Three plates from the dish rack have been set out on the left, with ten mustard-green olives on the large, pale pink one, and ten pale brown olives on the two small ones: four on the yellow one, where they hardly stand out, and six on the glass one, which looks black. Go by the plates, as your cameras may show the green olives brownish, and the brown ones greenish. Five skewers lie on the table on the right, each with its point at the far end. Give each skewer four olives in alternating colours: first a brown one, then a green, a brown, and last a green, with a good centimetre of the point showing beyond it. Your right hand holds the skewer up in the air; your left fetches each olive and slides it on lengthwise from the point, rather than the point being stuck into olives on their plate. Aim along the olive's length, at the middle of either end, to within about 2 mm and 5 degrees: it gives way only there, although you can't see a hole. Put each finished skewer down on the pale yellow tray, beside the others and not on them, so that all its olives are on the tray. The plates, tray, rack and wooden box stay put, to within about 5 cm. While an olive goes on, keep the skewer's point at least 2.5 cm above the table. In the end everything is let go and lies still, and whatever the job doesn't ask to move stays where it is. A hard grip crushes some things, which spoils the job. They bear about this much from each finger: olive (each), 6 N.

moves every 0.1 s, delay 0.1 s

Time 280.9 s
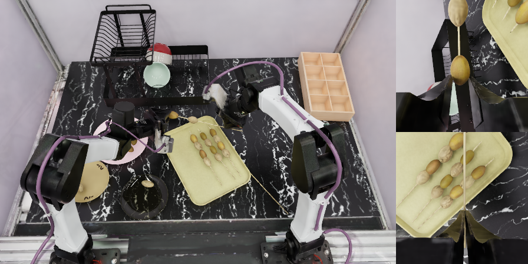C559 R523707382445582516528499596001 L478708395582533547486591461022

L501495499
L500495499
L500495499
L500495499
L500495499
L500495499
L500495499
L500496499
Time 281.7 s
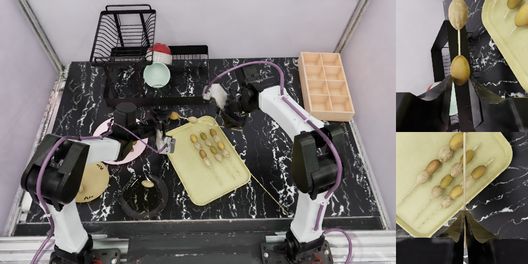C559 R523707381445582516528499596001 L479708395581533548486591461022

L501496500
L501497500
L501497500
L501497500
L501498500
L501498500
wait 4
R500500501
R499500501501500501500 L501499501
R500500501 L504499501500499500500
L506499500
L515499498
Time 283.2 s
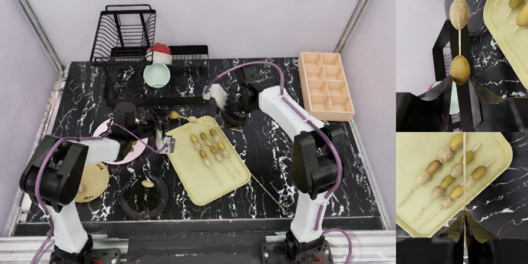C559 R523707382444582516527499596001 L479707395581533548486591461022

L523499495
L531498492
R497497501 L538497490
R496495503502499503500 L543496488501503498500
R492493504503498503500 L548495486501505497500
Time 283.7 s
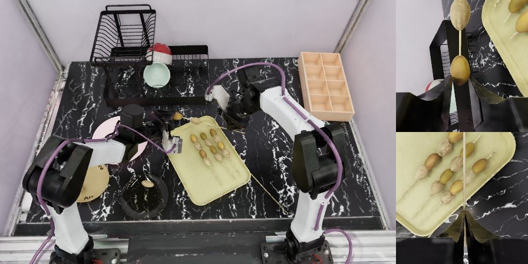C559 R526709381447583516529501596001 L482708394577536554486590459022

R490492505503498504500 L555494483502507496500
R488492505504497505500 L561494480502510496500
R487491506504497505500 L564496477501513495500
R487492506504497505500 L558501478500512496500
R489493504503497505500 L545506482498511497500
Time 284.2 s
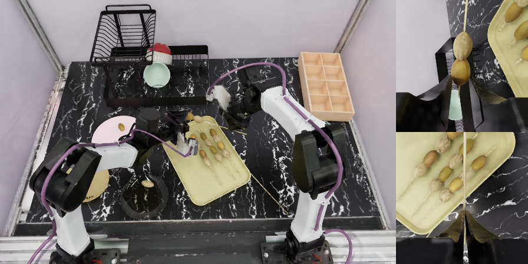C559 R527709381448584516530500595002 L493705392576534556487592462023

R490494503502498504500 L540506483498511497500
R492494501501498503500 L534507485498510497500
R494495500 L531507486498510497500
R494496500 L529507486498510497500
R495496499 L528508486498511497500
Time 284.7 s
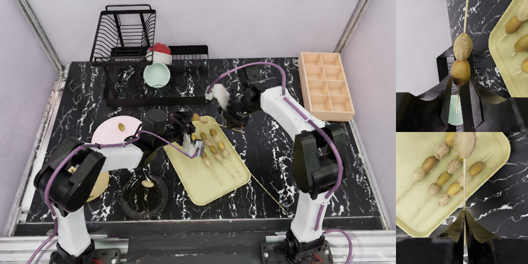C559 R525708382446582518529499596001 L497705391576533556487592463023

R495496499 L528508486498511497500
R497497499 L528508486498510498500
R498500497 L524508487498510498500
R501502496 L516505490498507499500
R501502497 L508502494499505499500
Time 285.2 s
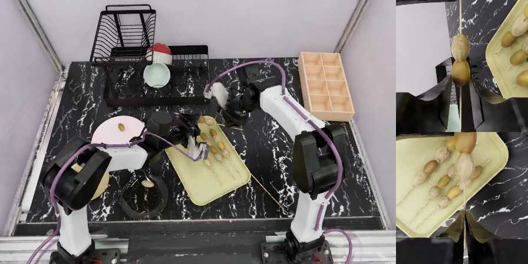C559 R524707383444581518528498596002 L502707389579533552487592463024

R501502498 L505501496499503499500
R501502498 L503501497
R502502499 L502500498
R502502499
R501502500
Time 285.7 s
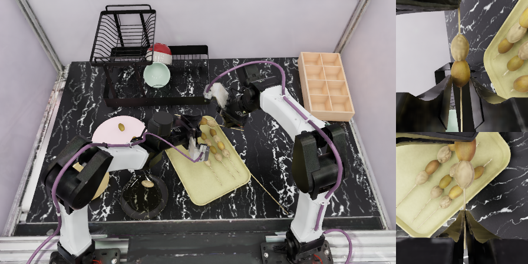C559 R524707382444581517528499596002 L504707388581532549486592462023

R501502500
R501502500
hold
R501502500
R501502500
R501502500 L498499499500500501514
R501502500 L498499497500499501514
R503502500 L491498494499496501511
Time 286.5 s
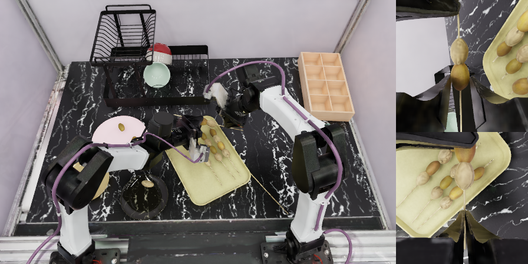C559 R522707382442580516526499597002 L507707385584532544485591462031

R514505500498504496500 L472499503498487503500
R518507500498505495500 L448501506494475505500
R518506501498505495500 L432503502491467507500
R516506500498504496500 L413509499485456508500
R512505499498503497500 L401517496480448510500
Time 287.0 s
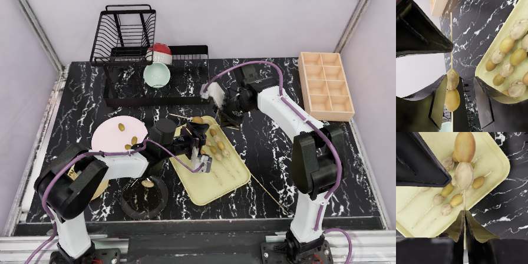C559 R520706383440578517525498597002 L508705375585533541486589457037

R507505497499502499500 L388526494474440509500
R503504496 L379531493471434508500
R502504495499501501500 L374532491471431506500
R502501496500501502500 L372533488471430504500
R501500497501501503500 L371532485472430501500
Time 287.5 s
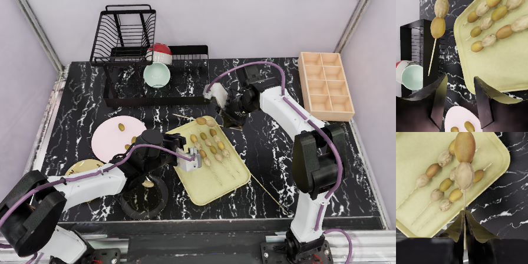C559 R523708382442579517527499596002 L485706368561549563513572432037

R500498498501500503500 L370531483473431498500
R498496500502500503500 L369529483475430495500
R497495500502500503500 L371528480476431493500
R497495499502499503500 L376527478479433490500
R497496498501499503500 L378526475481435488500
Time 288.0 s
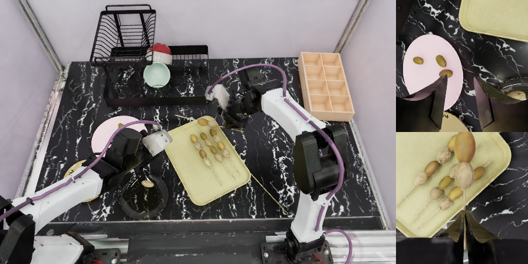C559 R524708382442579518528499596002 L454710364528565571564542436037

R497497499 L379525473485435486500
R498499499 L382524472488436484500
R498501499 L390525470491438483500
L398526469493440484500
L416528468494447488500
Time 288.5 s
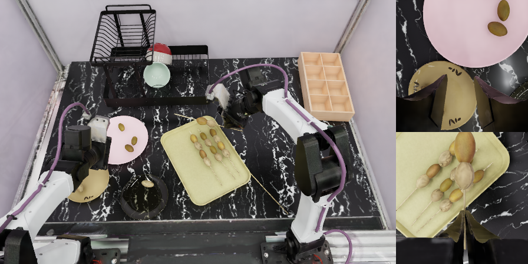C559 R523707382440578518527498596002 L418714361499571570599511489037

L431528469494454491500
L451527472494465496500
L462525476494473499500
L468520478494479503500
L469516480494483506500
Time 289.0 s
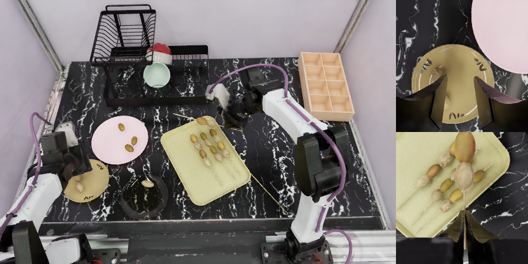C559 R523707382439577518527498596002 L405720357489575566597493524037

L468513481494484507500
L468513481494485508500
L467513481494485508500
L467513481494485509500
L470512482494487509500
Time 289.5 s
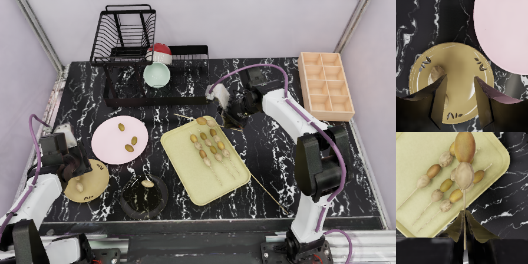C559 R523707382439577518527498596002 L404721356489575565596491527037

L476508486495490509500
L481503492497492508500
L485501494498494507500
L489500496498495506500
L492500497499497504500
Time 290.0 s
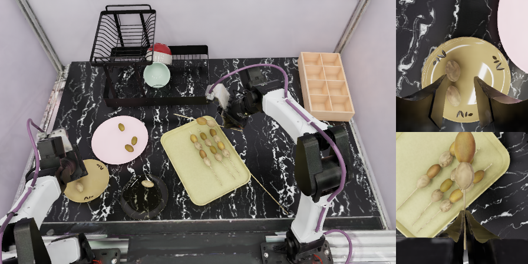C559 R523707382439577518527498596002 L399724353480577561594497535037

L495499498499498503500
L498499499
hold
hold
hold
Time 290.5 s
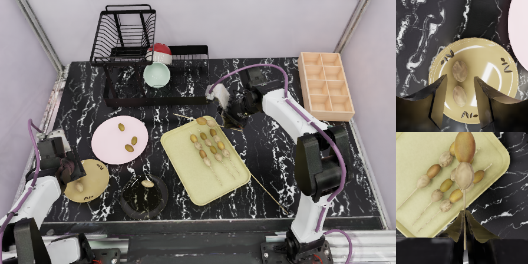C559 R523707382439577518527498596002 L397724352476577559593500538037

hold
hold
hold
hold
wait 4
L501499502
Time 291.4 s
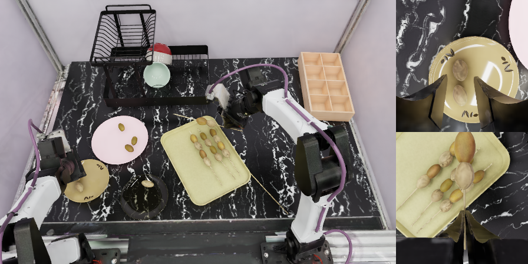C559 R523707382439577518527498596002 L397724351476577559593500538037

L500499502
L498499502501497500500
L496500503502493500500
L497503503502491500500
L497506504503489500500
L498510504502490501500
L497514504502492501500
L497518501502494501500
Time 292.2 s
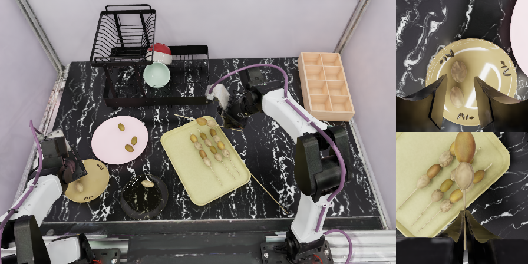C559 R523707382439577518527499596002 L398725352472577558590499544037

L497520499501495501500
L497517500501497501500
L497514501501497502500
L497509502502498502500
L497507501502498502500
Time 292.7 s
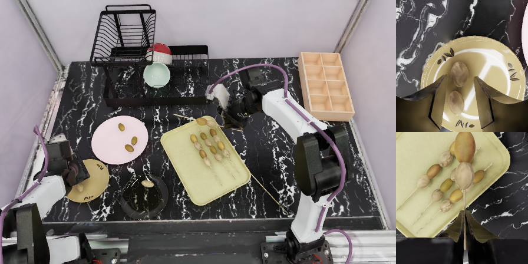C559 R523707382439577518527499596002 L398731351471578556588499547037

L498504501
L498504501
L498504500
L498505499
L498504498500498501495
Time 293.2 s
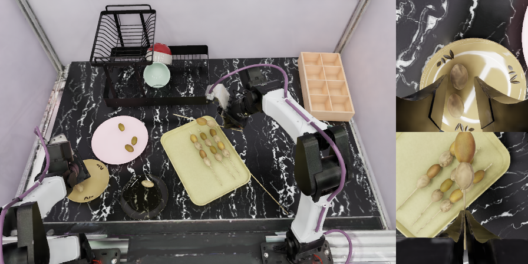C559 R523707382439577518527499596002 L397731352470577557588499547037

L499502499500499501495
L499500501500499500495
L500500501500500500495
L500500500500500500495
L500499500500500500495
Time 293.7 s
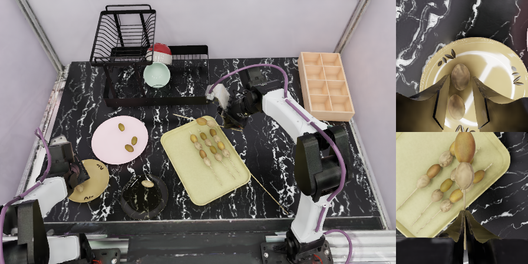C559 R523707382439577518527499596002 L397732351469577556587500549029

L500499500500500500495
L500499500500500500495
L500499500500500500495
hold
hold
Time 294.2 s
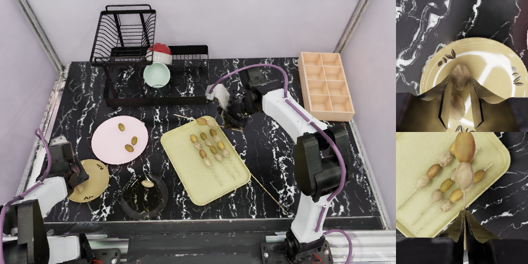C559 R523707382439577518527499596002 L397732352469577556587500549022

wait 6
L500500497499500500495
L501501494497500499495
L501497493496500499495
L501493491495501499508
L500483496496503501500
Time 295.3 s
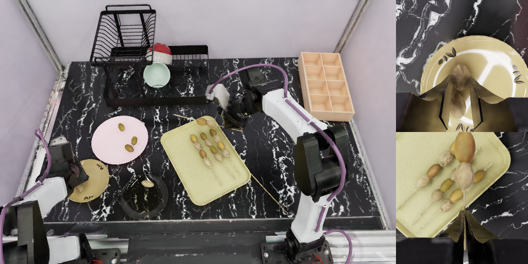C559 R523707382439578518527499596002 L397732350469578555587500549022

L500474501498505503500
L506468513499514508500
L512467520498522513500
L527472528496535519500
L536476534496543523500
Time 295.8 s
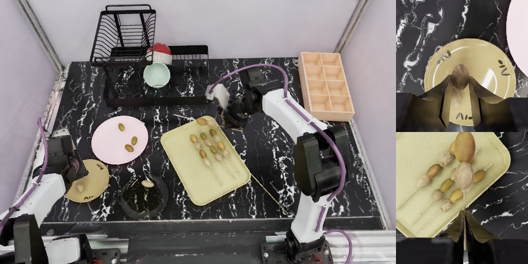C559 R523707382439578518527499596002 L400723354471576558592506538022

L546480539497550527500
L550483543499554529500
L553480548505556530500
L556476553510557530500
L561473555516559527500
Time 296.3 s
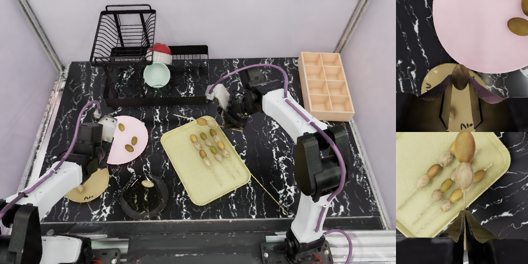C559 R523707382439578518527499596002 L420718366489573568591535478022

L566471555520560525500
L569470553524561522500
L572469551527562519500
L574468548530563515500
L575467545532564512500
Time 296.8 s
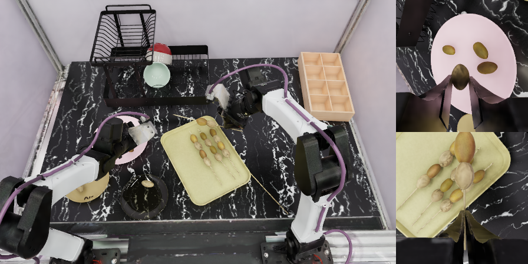C559 R523707382439578518527499596002 L441714380521562576546562437022

L573468542533561508500
L570469539533559505500
L560472534531552501500
L550474529528545499500
L541477519524536497500
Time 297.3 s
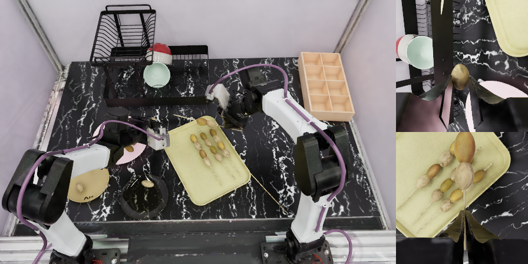C559 R523707382440578518527499596002 L463711393561547564499581441022

L535480511519530496500
L526484503515522496500
L519486501511517497500
L512488501509512497500
L509490502507509497500
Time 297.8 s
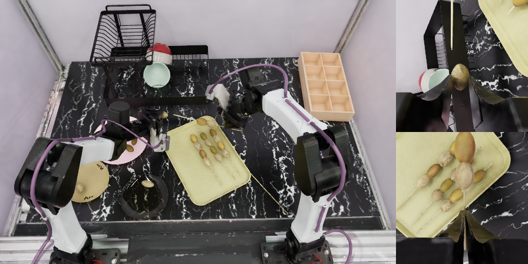C559 R523707382440578518527499596002 L472709396577537552487589456022

L507491503505507497500
L505492504504506498500
L504492504504505498500
L504493504504505498500
L503495502503504498500
